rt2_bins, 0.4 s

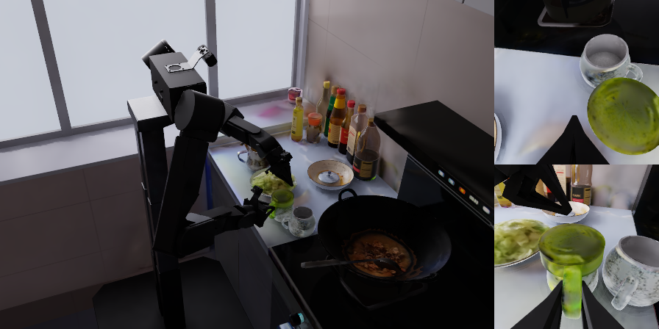R 369 -171 78, 92 30 -24, 31 -95 0, 17. L 473 -119 120, 29 -69 -66, -96 -24 -18, 0. Base. Camera -255 -1466 1246, 31 76 -56, 92 -38 0

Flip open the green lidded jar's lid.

0 128 128 128 128 128 128 255 129 128 127 128 129 128 255 128 128 128
